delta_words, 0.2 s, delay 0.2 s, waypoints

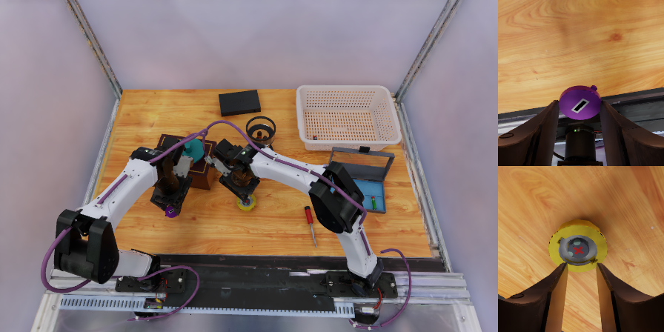R -27 916 429, -18 97 15, 61 0 79, 29. L -245 875 368, 1 100 8, 96 1 -28, 41. Camera 976, -1 86 50, 100 2 0

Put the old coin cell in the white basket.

R left 4 down 10 near 1 tipaway 0 close 1 L right 1 up 1 away 1 tipaway 0 close 41
